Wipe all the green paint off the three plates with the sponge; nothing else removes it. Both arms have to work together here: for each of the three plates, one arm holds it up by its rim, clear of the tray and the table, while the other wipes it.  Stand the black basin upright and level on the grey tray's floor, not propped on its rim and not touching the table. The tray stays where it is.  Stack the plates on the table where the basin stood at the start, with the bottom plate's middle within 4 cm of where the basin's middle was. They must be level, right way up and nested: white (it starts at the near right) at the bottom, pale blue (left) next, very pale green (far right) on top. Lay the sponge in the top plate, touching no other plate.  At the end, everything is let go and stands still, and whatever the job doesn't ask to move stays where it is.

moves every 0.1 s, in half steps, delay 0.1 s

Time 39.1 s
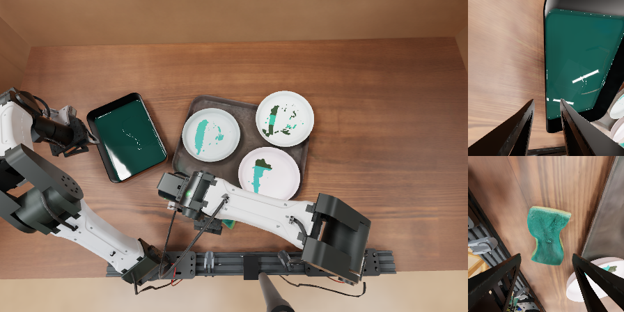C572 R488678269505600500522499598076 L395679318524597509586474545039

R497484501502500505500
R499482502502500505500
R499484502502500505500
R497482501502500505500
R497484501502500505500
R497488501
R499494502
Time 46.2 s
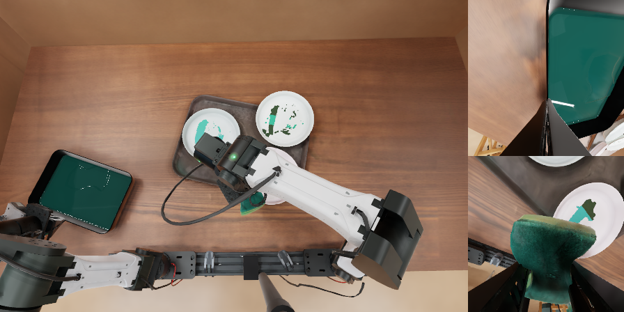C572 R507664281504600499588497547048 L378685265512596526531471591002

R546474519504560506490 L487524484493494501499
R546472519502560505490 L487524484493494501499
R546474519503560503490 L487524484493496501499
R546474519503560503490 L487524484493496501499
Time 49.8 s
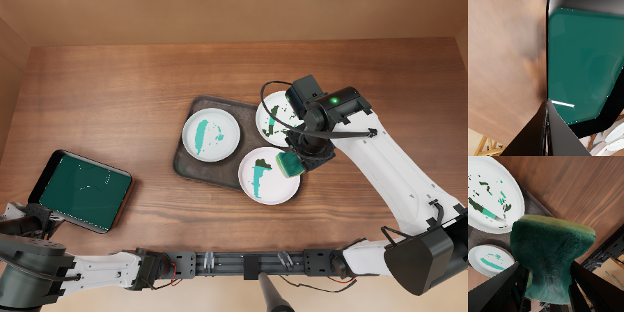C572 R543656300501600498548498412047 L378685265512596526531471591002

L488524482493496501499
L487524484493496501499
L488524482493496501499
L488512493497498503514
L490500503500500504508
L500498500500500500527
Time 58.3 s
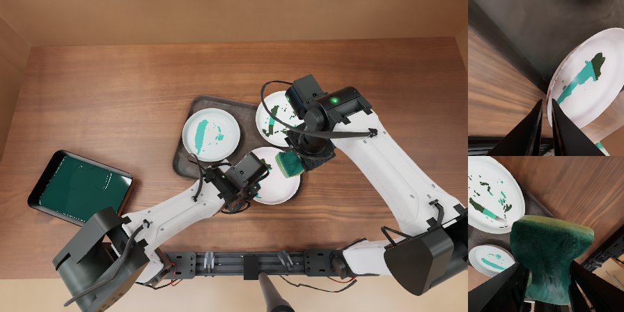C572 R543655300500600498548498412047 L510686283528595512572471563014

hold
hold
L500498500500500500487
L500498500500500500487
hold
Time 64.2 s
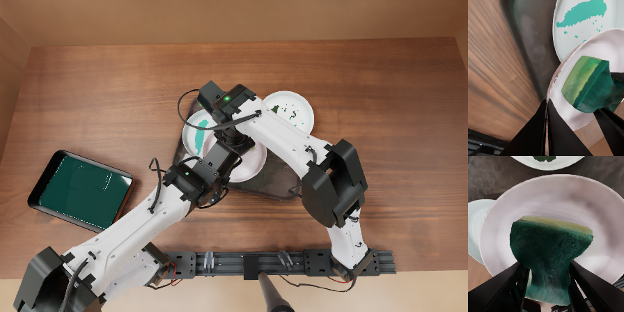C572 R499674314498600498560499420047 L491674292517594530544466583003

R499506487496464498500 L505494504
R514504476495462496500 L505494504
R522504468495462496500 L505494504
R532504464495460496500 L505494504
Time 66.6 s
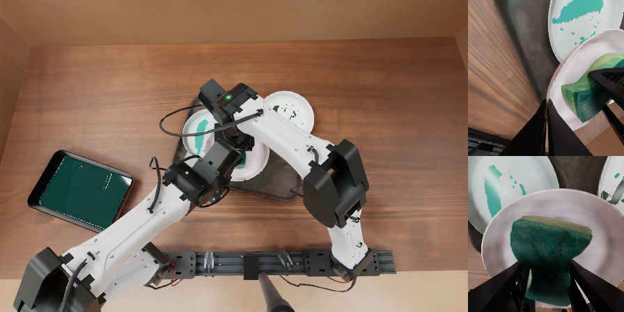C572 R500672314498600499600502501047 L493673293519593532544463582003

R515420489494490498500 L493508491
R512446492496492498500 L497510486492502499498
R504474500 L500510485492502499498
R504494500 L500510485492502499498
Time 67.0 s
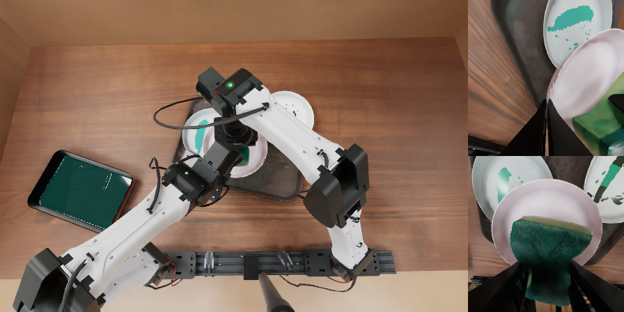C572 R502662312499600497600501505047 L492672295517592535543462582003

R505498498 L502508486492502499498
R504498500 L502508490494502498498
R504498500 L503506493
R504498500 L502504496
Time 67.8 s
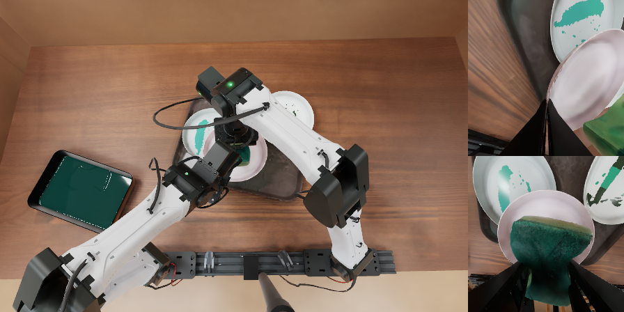C572 R502661312500600497600500508047 L492674293517594531544465583003

hold
R523488492501502498500 L477500510500488500498
R547478485 L452502517502476501498
R565468479503502497500 L427504524502466501498
R571454484509502499500 L416506526502460501498
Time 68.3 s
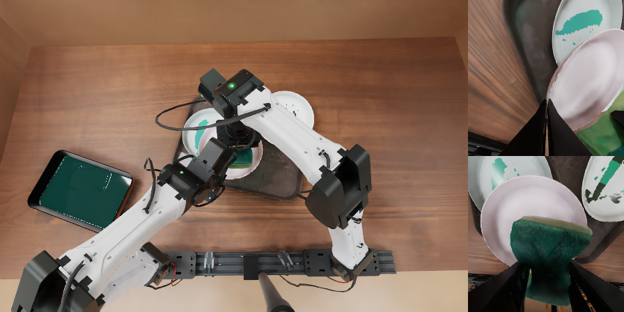C572 R505662310502600495600499508047 L487674294516593532539464585003

R556454490511500500500 L431504521501466503498
R537470494509500499500 L431504519501464503498
R525486497 L424506523501462503498
R520494498 L430506519500466504498
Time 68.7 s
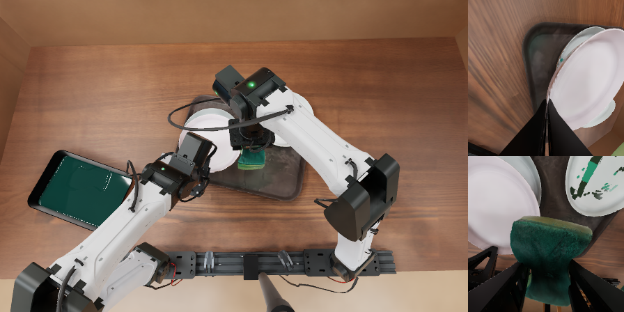C572 R511657308501600497600500508047 L476674298511593535522464591003

R518492499 L427506520500464504498
R518492499 L422506522500462504498
R517492501 L430506519500466504498
R514492502 L428508518500464504498
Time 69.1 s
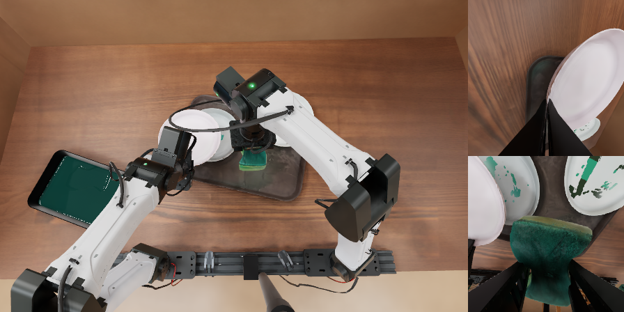C572 R512657308502600497600499508047 L465675302504593536505463593003

R507492503 L421510519498460504498
R504494502 L431512515498466506498
L429514516498464506498
L422510522498460504498
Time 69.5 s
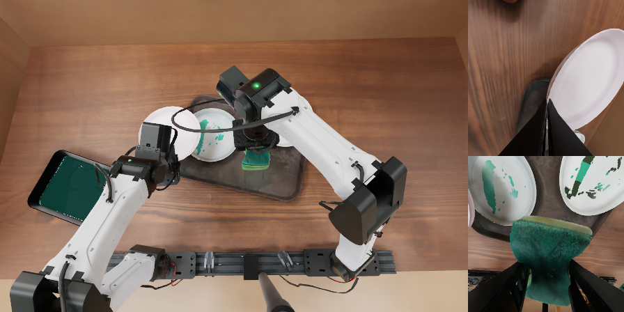C572 R514656308502600499600498507047 L454675305498593537489463592003

L429508521498464506498
L427504524498464504498
L421498535502460505498
L429494536503464503498
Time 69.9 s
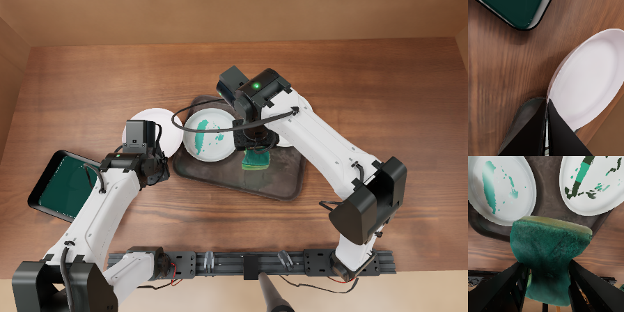C572 R513656308502600499600498507047 L444678306491594534472465589003

L435510527500468504498
L439524523498472504498
L439532516496472505498
L452524511496478505498
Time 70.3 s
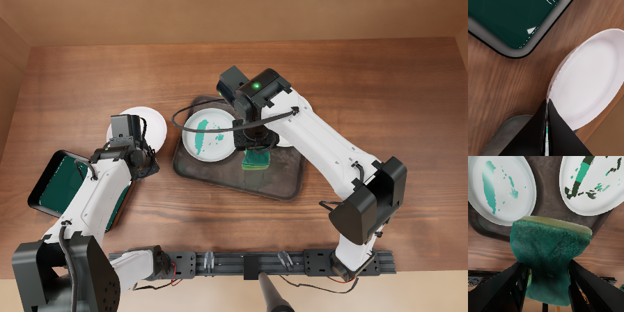C572 R514656308502600499600498507047 L434681310486594532459465584003

L466522514500486504498
L474524515502490505498
L478530511500492504498
L481534499496494505498
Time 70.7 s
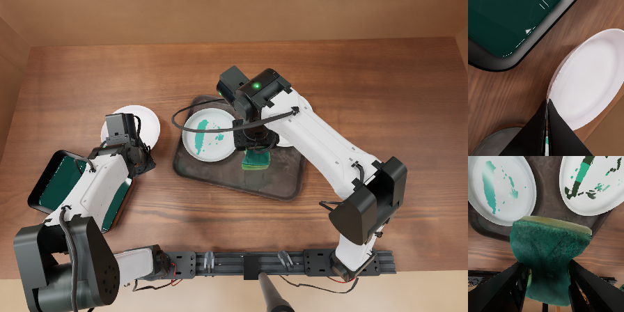C572 R514656308502600499600498507047 L430684313483592534455462581003

L484534491494494504498
L484532491494496504498
L485532494494496504498
L485532494494496504498
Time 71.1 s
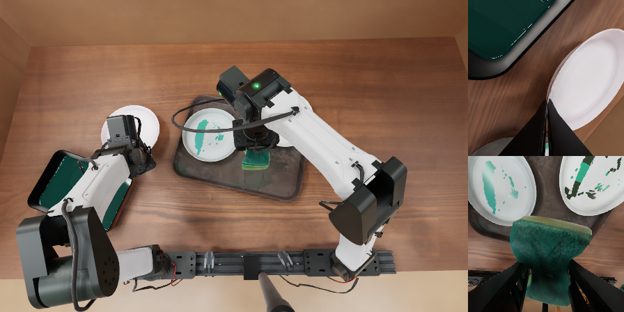C572 R514656308502600499600498507047 L429687315483592536454460579003

L486530492492496503498
L487524490492496503498
L489518489492498503498
L489516489494498504498
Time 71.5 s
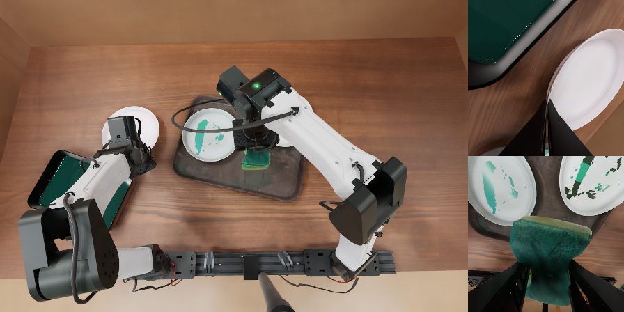C572 R514656308502600499600498507047 L428689315483592536453461579003

L489516489494498504498
L491514490492498503498
L492512493494498504498
L493506495
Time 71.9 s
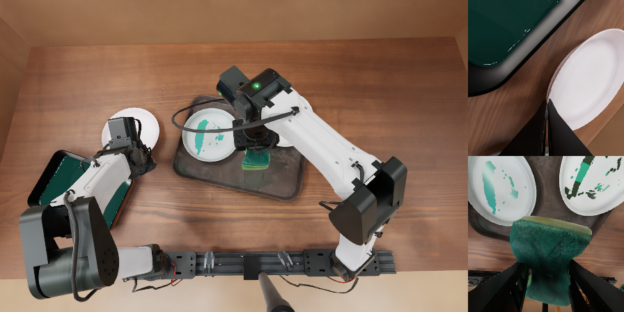C572 R514656308502600499600498507047 L428690314482592534453462580003

L494502498
hold
hold
hold
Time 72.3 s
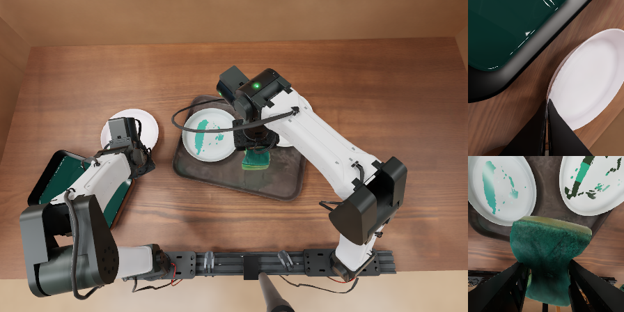C572 R514656308502600499600498507047 L427691314481592533454462580003

hold
L500500500500500500526
L500500500500500500526
L500500500501500498515
hold
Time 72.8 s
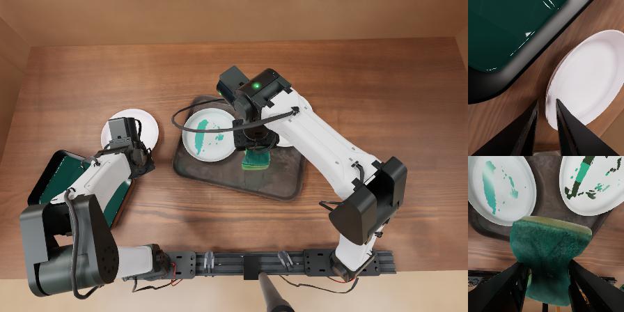C572 R514656308502600499600498507047 L427691314480592533454462580027

hold
L504500500
L506460507506502500500
L507418514511502500500
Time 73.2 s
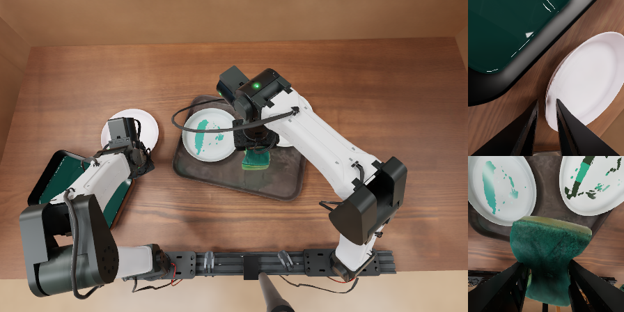C572 R514656308502600499600498507047 L427691313480593532453462580027

L531404513513514501500
L549400522519528501500
L555430514513530501500
L566452503505536498500
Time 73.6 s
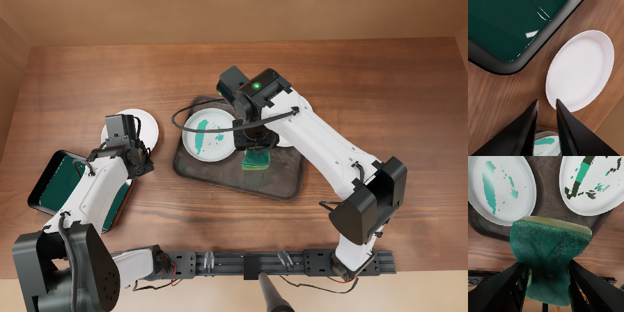C572 R514656308502600499600498507047 L431681311482593533459462583027

L579464498503542497500
L565466505506534496500
L570468503508538497505
L580476496505542498505
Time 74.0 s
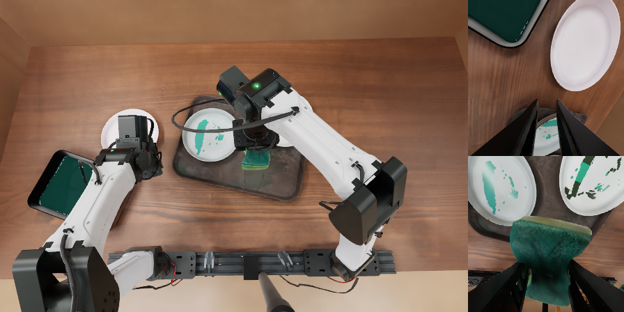C572 R514656308502600499600498507047 L440678309488593534475464590028

L566478497506534496500
L568482491503536497500
L578486484502542496500
L565488488502536496500
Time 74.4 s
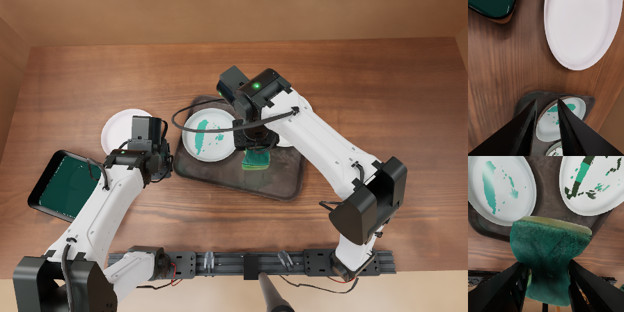C572 R514656308502600499600498507047 L451676309495593537492463592031

L568486487502538496500
L577488482502542496500
L566486486502534496500
L562490486502532496500
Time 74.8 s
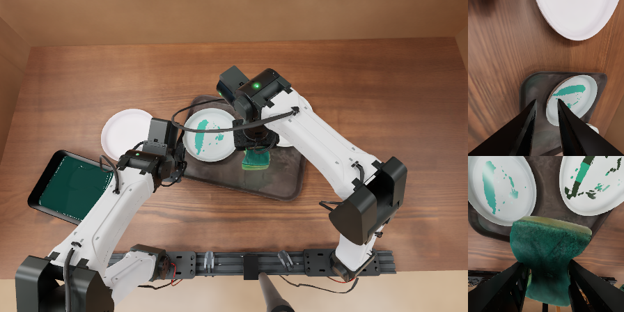C572 R514656308502600499600498507047 L461676307502593536511464593031

L557494489500530496500
L561496488500532496500
L544496492500524496500
L532506500500516496500
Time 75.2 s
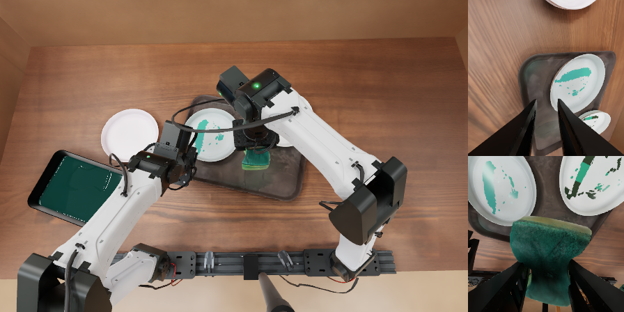C572 R514656308502600499600498507047 L469676304508593535524464590031

L525514508502510496500
L524516510502508496500
L521518502499508497500
L518518499499506497500
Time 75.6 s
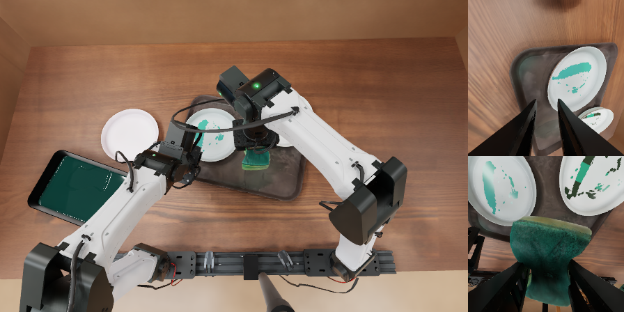C572 R514656308502600499600498507047 L471678306509593536527463589031

L518518499499506497500
L518518499499506497500
L516518498499506497500
L514512497499506497500
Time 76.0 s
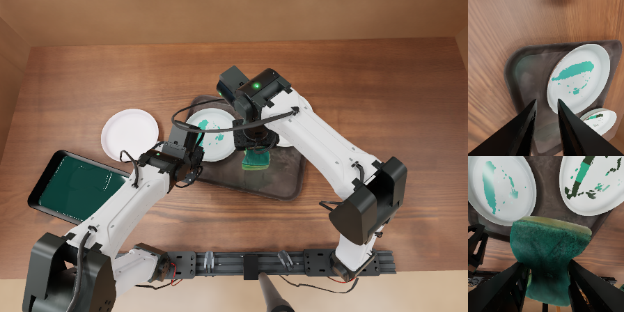C572 R514656308502600499600498507047 L472680307510593536528463589031

L513508495499506497500
L513504495500504496500
L511504494499504497500
L511502494
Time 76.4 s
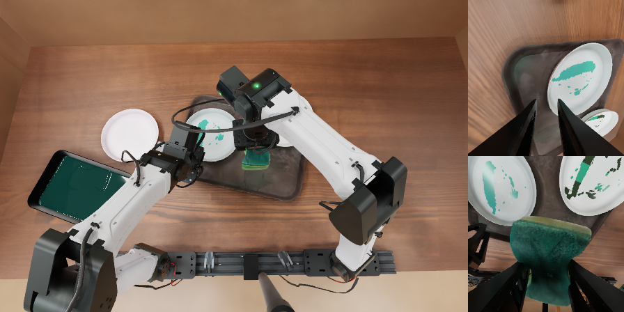C572 R514656308502600499600498507047 L472681308510593536529463588031

L513502495
L510502496
L506502496
L503500497
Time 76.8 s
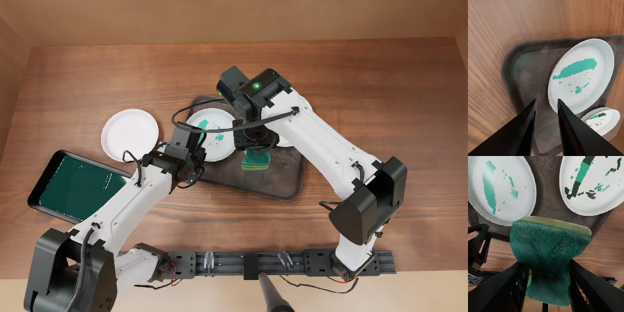C572 R514656308502600499600498507047 L473681307511593535530463588031

hold
hold
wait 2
L501514498496500498500
L500530496494500500500
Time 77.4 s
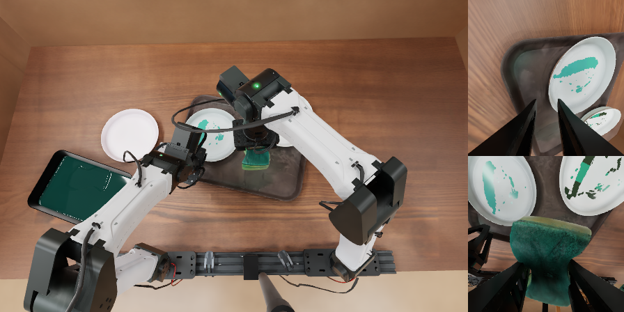C572 R514656308502600499600498507047 L474682307511593535530463588031

L502540501
L504542506496500498500
L505538513
L504538510501498498500
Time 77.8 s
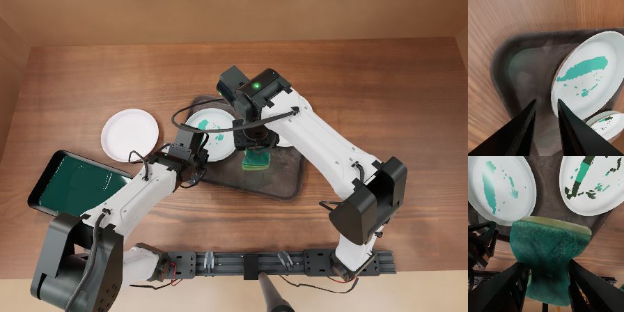C572 R514656308502600499600498507047 L475687308512593534530464588031

L503524514503498497500
L505508515505498498500
L502498512503498497493
L500498506501498498493
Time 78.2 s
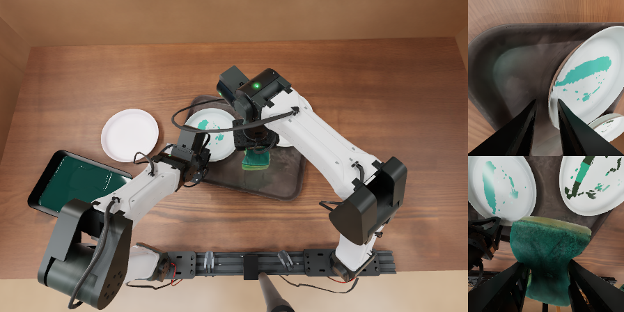C572 R514656308502600499600498507047 L476691310514592537529461587030

L498500504
L498500504
L498500506
L498500506
L498500506500498500488
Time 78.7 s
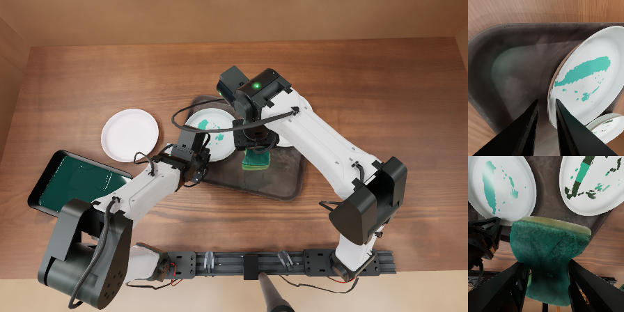C572 R514656308502600499600498507047 L476691310514592537529461587025

L500498506502498501488
L500496504503500499495
L500496504
L501496503
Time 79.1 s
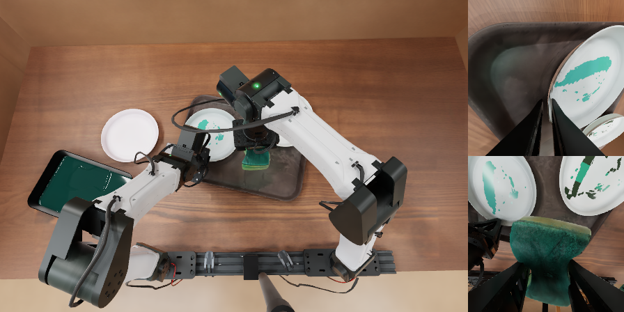C572 R514656308502600499600498507047 L476691310514592537529461587014

hold
L499496502500500500486
L499496502500500500486
hold
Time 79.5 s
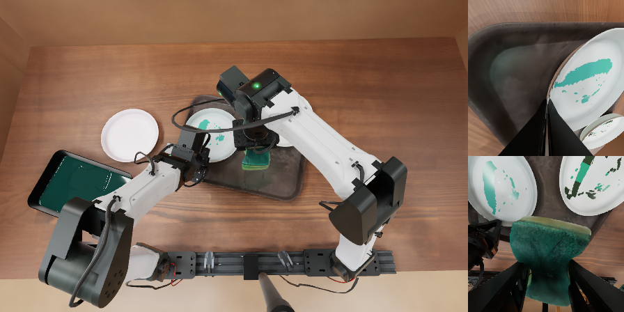C572 R514656308502600499600498507047 L476691311514592537529461587003

hold
L499496502
L499496502
L501496503
L504468512507500499498
L506440522510500497498
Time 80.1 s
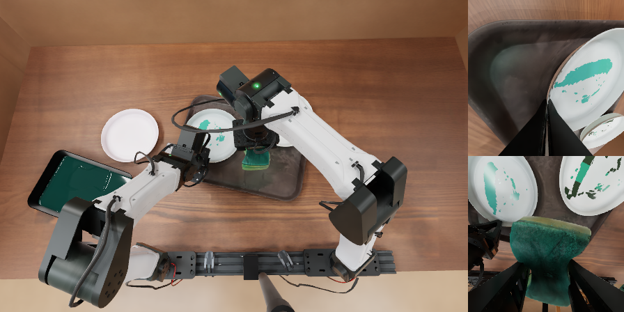C572 R514656308502600499600498507047 L476691310514592536529462588003

L508428527515500495498
L525420512515504495498
L535426484508508497498
L536438476504508500498
